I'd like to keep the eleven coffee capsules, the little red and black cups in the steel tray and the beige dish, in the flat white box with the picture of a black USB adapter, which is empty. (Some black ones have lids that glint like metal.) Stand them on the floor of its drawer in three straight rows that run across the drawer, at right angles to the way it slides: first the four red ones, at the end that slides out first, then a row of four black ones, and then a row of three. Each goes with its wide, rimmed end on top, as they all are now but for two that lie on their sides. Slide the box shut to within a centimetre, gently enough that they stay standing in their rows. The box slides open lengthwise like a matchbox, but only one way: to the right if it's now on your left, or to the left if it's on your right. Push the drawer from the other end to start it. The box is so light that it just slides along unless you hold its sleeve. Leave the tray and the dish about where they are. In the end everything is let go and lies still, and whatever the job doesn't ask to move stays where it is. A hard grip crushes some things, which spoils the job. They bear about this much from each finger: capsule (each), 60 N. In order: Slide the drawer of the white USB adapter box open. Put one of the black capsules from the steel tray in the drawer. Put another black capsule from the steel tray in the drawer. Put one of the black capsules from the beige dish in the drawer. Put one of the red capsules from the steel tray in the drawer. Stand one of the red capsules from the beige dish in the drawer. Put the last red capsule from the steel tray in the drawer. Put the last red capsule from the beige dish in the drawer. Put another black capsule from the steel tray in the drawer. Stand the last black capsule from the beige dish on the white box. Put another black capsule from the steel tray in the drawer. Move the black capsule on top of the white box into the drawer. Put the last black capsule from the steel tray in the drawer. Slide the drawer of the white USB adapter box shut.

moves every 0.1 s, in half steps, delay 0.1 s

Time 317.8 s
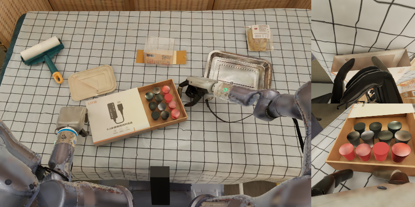C566 R521710346432557454455517588033e584616297 L436706321554584508485500599033e404620292

R457500485
R453500483
R451500483
R451500483
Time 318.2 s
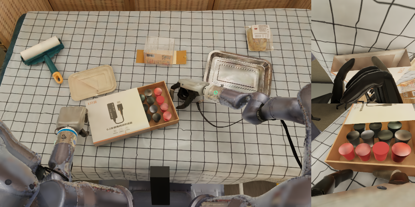C566 R513710344432557454455517588033e584617296 L435706321554584508485500599033e404620292

R451500483
R451500483
R453500483
R453500483
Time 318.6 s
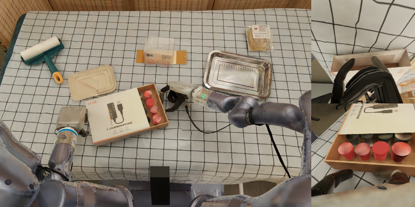C566 R504710341432558454455517588033e584622293 L435706321554584508485500599033e404620292

R451500483
R449498481496504504500e486568443
R449496481496504504500
R465502490
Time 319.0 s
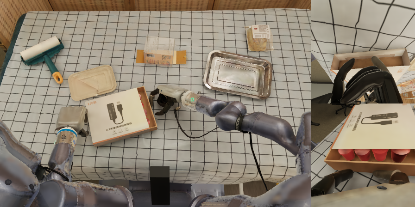C566 R494710338431556454455517588033e582633284 L435706321554584508485500599033e404620292

R469500492e465548454
R476500494e472532470
R473496490494504504500
R486498495
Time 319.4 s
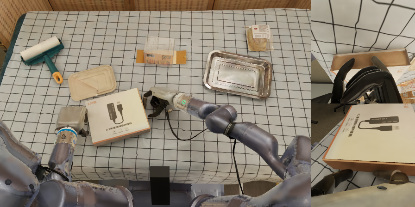C566 R489710336431557454456517588034e576642275 L435706321554584508485500599033e404620292

R494498496
R514500503 L490494497
R531500508 L480488493
R568478522 L453468487
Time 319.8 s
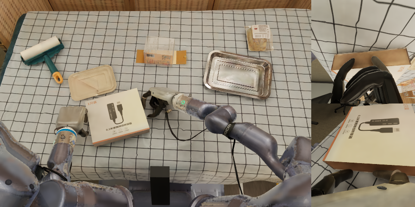C566 R489710336431556454455517588034e578640276 L435705321554584508486500599033e403618291

R594458528e585384575 L435450482
R598434532e582356581 L429436483
R596426524508492493500 L437430484
R561438520 L455446491
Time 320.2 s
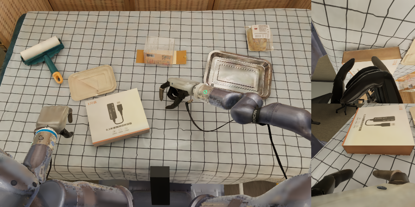C566 R506699341430555454456518588034e591620289 L424695317555583507486501599033e396608290

R543464513504496496500 L470466494
R518484501 L486484497
R508496501 L492496499
hold
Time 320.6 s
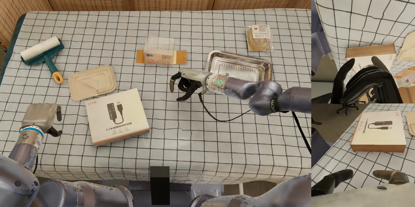C566 R514692344431556454455517588034e594605294 L419689316554584508486500599033e393600289

hold
hold
hold
hold
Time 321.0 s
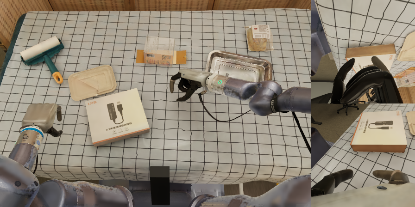C566 R514692344431556454455517588034e594605294 L419689316554584508486500599033e393600289

hold
hold
hold
hold
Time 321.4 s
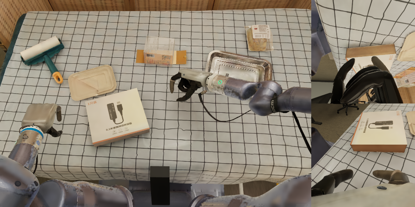C566 R514692344431556454455517588034e594605294 L419689316554584508485500599033e393600289

hold
hold
hold
hold
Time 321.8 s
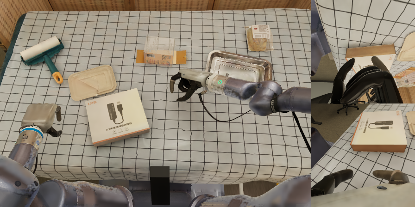C566 R514692344431556454455517588034e594605294 L419689316554584508485500599033e393600289

done
